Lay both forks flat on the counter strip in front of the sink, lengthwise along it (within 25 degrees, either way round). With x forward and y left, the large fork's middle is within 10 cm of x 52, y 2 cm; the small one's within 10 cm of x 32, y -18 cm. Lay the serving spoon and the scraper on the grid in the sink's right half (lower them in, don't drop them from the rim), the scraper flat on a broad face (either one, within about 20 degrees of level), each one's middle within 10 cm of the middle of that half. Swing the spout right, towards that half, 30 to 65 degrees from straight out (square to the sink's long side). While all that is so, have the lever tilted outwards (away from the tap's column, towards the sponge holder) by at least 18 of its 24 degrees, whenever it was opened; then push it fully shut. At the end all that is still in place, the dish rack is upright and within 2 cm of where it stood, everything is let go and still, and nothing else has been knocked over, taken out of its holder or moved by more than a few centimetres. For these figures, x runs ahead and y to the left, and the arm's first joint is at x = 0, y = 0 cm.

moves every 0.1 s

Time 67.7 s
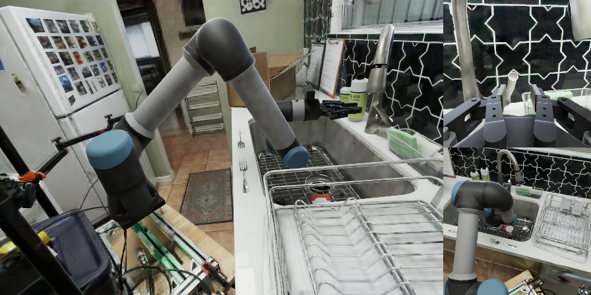C526 R600570424598505481481500402034

hold
hold
hold
hold
hold
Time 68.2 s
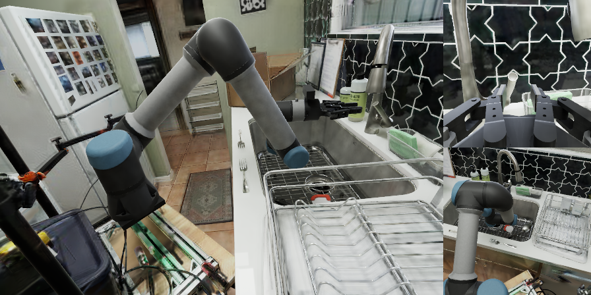C526 R600570424598505480480500402034

done
